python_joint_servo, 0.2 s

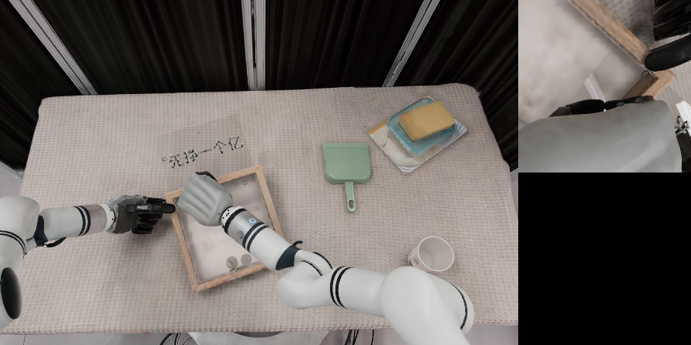R joints 84 -113 11 -55 -49 36 -62, 473 130 87, 29 10 -95, 50 83 24, 0, tips 10 101 105, -1 106 137, -7 86 89, -22 89 75, -39 89 66. L joints -69 -89 40 -41 115 48 -182, 459 203 74, 4 -100 -9, 29 9 -95, 43, tips -30 91 123, -21 128 146, -5 80 81, 14 85 86, 29 89 67. Camera 212 4 871, 39 1 -92, 0 -100 -1
right.servo_j([1.463, -1.974, 0.187, -0.960, -0.861, 0.631, -1.083])
right.gripper.move(0.000)
right.move_thumb(0.010, 0.101, 0.105)
right.move_index(-0.001, 0.106, 0.137)
right.move_middle(-0.007, 0.086, 0.089)
right.move_ring(-0.022, 0.089, 0.075)
right.move_little(-0.039, 0.089, 0.066)
left.servo_j([-1.203, -1.546, 0.702, -0.716, 2.014, 0.835, -3.183])
left.gripper.move(0.043)
left.move_thumb(-0.030, 0.091, 0.123)
left.move_index(-0.021, 0.128, 0.146)
left.move_middle(-0.005, 0.080, 0.081)
left.move_ring(0.014, 0.085, 0.086)
left.move_little(0.029, 0.089, 0.067)

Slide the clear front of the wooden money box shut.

right.servo_j([1.463, -1.979, 0.187, -0.947, -0.869, 0.627, -1.073])
left.gripper.move(0.000)
left.move_thumb(-0.030, 0.091, 0.124)
left.move_index(-0.021, 0.127, 0.146)
